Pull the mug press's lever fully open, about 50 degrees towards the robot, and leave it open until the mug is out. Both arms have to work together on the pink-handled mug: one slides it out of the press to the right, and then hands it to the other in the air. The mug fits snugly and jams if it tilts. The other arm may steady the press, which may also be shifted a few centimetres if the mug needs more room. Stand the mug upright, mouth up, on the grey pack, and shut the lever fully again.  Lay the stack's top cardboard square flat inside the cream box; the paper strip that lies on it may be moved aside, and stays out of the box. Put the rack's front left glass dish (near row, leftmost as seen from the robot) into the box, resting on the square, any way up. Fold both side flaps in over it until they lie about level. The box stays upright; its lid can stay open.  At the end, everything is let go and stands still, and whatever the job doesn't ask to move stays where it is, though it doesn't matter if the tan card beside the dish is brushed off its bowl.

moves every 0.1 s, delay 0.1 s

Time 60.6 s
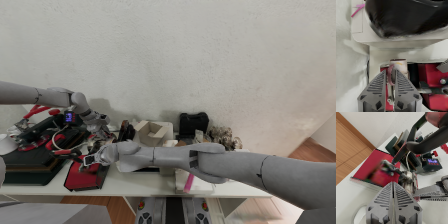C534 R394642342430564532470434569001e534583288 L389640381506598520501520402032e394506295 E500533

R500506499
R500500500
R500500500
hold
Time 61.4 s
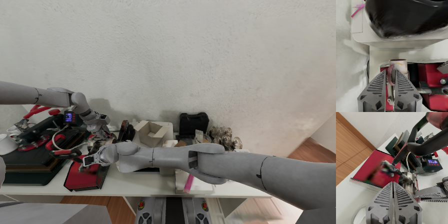C534 R394642341430564532470434569000e533583287 L389640381506598520501520402032e394506295 E500533

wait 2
R500501500 L501501502499501500500
R500502500 L502502503
R500503500 L502503502499501500495
R499504500 L501502500500501499495
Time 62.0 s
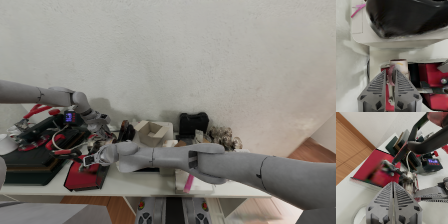C534 R394643342430564532470434569000e533583287 L390640381506598519499519402031e395506296 E500533

R499504499 L501501501500500499494
R500503499 L500500501500499500494
R500500500500500500505
R500500500500500500505 L500500500500500500504
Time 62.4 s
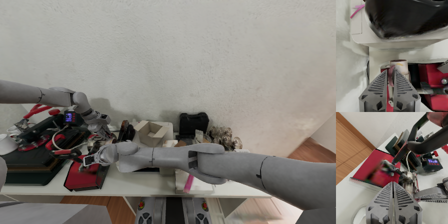C534 R394643342430564532470434569000e533583287 L390641381507598518499518402021e396507297 E500533

R500500499500500500505 L500499501500500500505
R500500500500500500505
R500500500500500500505
R500500500500500500505
